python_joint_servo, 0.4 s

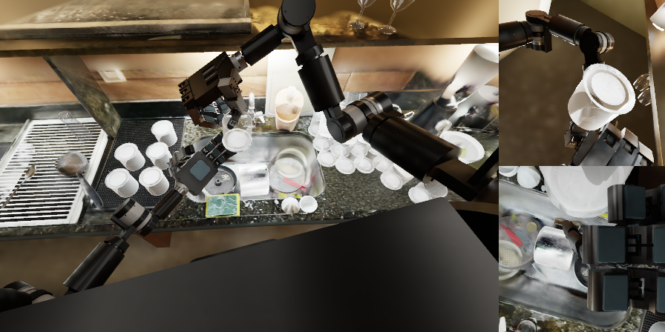R joints 163 -78 -108 -59 -103 -95 138, 476 -60 309, -12 -42 -90, -53 -74 41, 0, tips -113 -75 122, -90 -85 106, -54 -87 104, -34 -107 98. L joints -89 -75 -74 77 41 20 -8, 466 11 242, -37 -37 85, 15 -93 -33, 114, tips -110 44 143, -161 175 130, -135 196 128, -107 212 121. Torso joints 122. Base. Head -14 57. Camera 40 -17 769, 53 -13 -84, -24 -97 0
right.servo_j([2.845, -1.367, -1.891, -1.028, -1.806, -1.655, 2.408])
right.gripper.move(0.000)
right.move_thumb(-0.113, -0.075, 0.122)
right.move_index(-0.090, -0.085, 0.106)
right.move_middle(-0.054, -0.087, 0.104)
right.move_ring(-0.034, -0.107, 0.098)
left.servo_j([-1.547, -1.316, -1.294, 1.352, 0.712, 0.343, -0.147])
left.gripper.move(0.114)
left.move_thumb(-0.110, 0.044, 0.143)
left.move_index(-0.161, 0.175, 0.130)
left.move_middle(-0.135, 0.196, 0.128)
left.move_ring(-0.107, 0.212, 0.121)
torso.move(0.122)
base.move(0.000, 0.000, 0.000)
head.move(-0.249, 1.000)

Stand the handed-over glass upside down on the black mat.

right.move_thumb(-0.112, -0.076, 0.121)
right.move_index(-0.090, -0.086, 0.106)
left.servo_j([-1.577, -1.356, -1.247, 1.246, 0.626, 0.408, -0.216])
left.move_index(-0.161, 0.174, 0.130)
head.move(-0.247, 0.998)
